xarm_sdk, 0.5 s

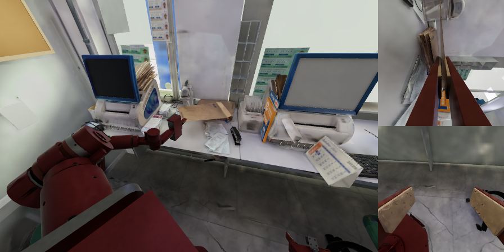R 500 -153 -87, 61 39 -69, 54 -84 1, 74. L 561 589 138, 96 25 -7, 6 1 100, 2. Base. Head 48 40. Camera 101 54 626, 54 58 -61, 71 -70 -4
right.set_servo_cartesian([499.9, -153.3, -86.9, 179.5, -46.1, 33.3])
right.set_gripper_position(847)
left.set_servo_cartesian([560.7, 588.8, 137.8, 93.8, -0.2, 104.8])
left.set_gripper_position(23)
base.move(0.0, 0.0, 0.0)
head.move(47.6, 40.2)

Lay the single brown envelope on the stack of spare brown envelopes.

right.set_servo_cartesian([499.9, -153.2, -87.0, 179.6, -46.2, 33.2])
left.set_servo_cartesian([578.7, 606.7, 140.5, 94.9, -0.1, 94.9])
left.set_gripper_position(0)
